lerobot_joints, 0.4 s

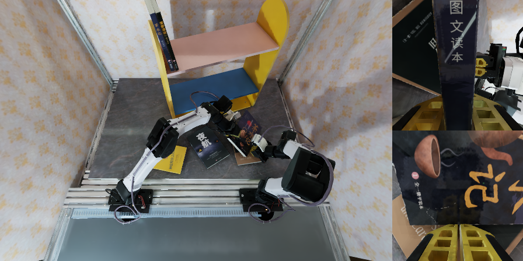R joints -28 80 29 -33 -41 -81, 225 -298 25, 37 55 -75, 83 -56 0, 0. L joints -46 142 124 -42 47 -32, 281 -208 90, -33 -72 -60, -33 -51 79, 15. Camera -112 1 854, 48 0 -87, -1 -100 0
{"right_j1.pos": -28.1, "right_j2.pos": 79.8, "right_j3.pos": 29.0, "right_j4.pos": -33.0, "right_j5.pos": -41.5, "right_j6.pos": -81.0, "right_grip.pos": 0, "left_j1.pos": -45.7, "left_j2.pos": 142.4, "left_j3.pos": 123.7, "left_j4.pos": -41.7, "left_j5.pos": 46.7, "left_j6.pos": -32.3, "left_grip.pos": 16}

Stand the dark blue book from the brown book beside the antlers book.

{"right_j1.pos": -28.3, "right_j2.pos": 79.9, "right_j3.pos": 29.0, "right_j4.pos": -33.8, "right_j5.pos": -41.4, "right_j6.pos": -81.6, "right_grip.pos": 0, "left_j1.pos": -45.7, "left_j2.pos": 140.2, "left_j3.pos": 121.7, "left_j4.pos": -40.5, "left_j5.pos": 44.3, "left_j6.pos": -33.5, "left_grip.pos": 0}
